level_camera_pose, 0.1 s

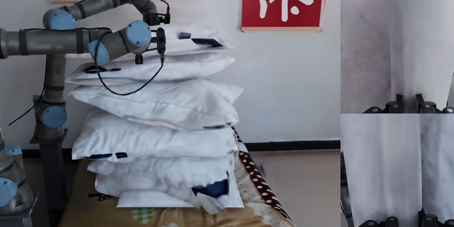R -119 274 1413, -7 35 93, 7 94 -35, 22. L -66 271 1690, 15 30 -94, 6 -95 -30, 18. Camera 950, 0 35 94, 100 0 0
R470569603493535593507594465022 L484568673515530406506405470018

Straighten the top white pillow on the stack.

R470570604494535593507594465053 L484569672515530406507405471053
